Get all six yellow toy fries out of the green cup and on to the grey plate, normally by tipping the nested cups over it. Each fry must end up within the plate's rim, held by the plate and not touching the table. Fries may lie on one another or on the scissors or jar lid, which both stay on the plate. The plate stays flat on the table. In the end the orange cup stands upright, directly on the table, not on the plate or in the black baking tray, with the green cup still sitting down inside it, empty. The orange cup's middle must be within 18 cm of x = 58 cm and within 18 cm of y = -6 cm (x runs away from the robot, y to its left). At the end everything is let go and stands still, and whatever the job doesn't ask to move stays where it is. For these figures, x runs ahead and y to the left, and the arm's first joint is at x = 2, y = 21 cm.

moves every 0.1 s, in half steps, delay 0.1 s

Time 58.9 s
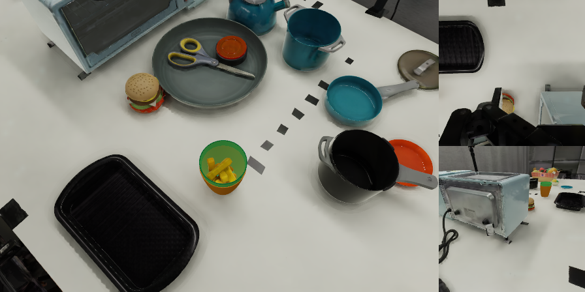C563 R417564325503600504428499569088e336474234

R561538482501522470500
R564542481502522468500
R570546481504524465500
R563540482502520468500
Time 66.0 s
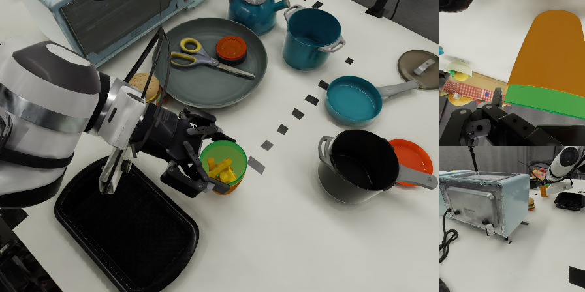C563 R506622303584550479511522597088e414498250

hold
R499500502499500502460
R499500502499500502460
R499498502502502501460
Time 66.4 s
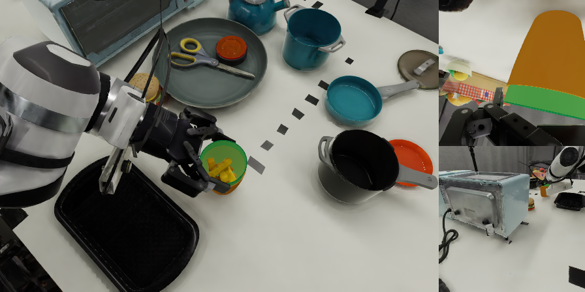C563 R506622304584550479511523597081e414498250

R498498499502502501460
R498478504497498501460
R498456506495494502460
R498442514486484503490
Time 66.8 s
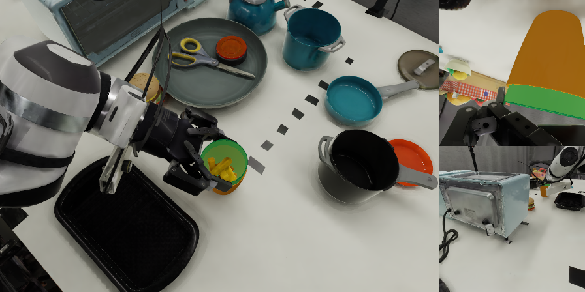C563 R506621304584550479510524597081e413497251

R499428519477474504490
R496428520471468503490
R495434522468464504490
R494444526466464504490
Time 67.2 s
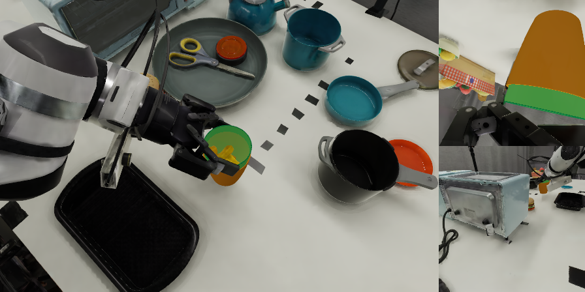C563 R507614309586549486495536593081e410494252

R494452530465462501490
R494460536464460498490
R496466542464460498490
R498470547465460496490
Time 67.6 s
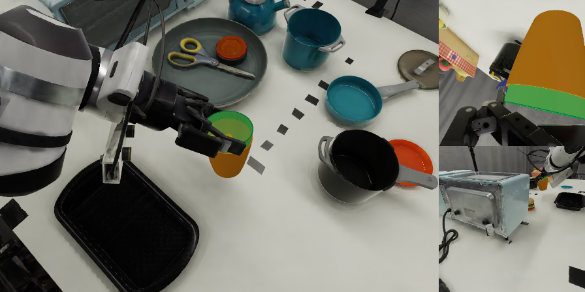C563 R507610316587549495475553581081e408491253

R501474550465460496490
R503478551465460495490
R505480552465460495490
R506486554465460495490
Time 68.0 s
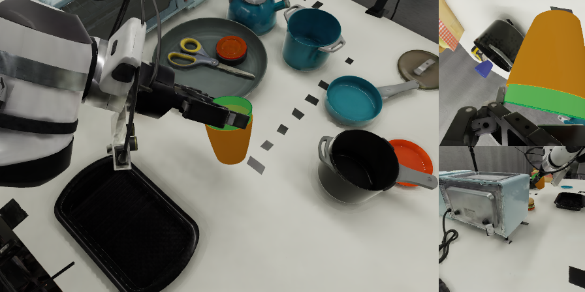C563 R508608323588547503463566566081e408492255

R507490557465460495490
R508496559465460495490
R509504562466462493490
R510510565466462493490
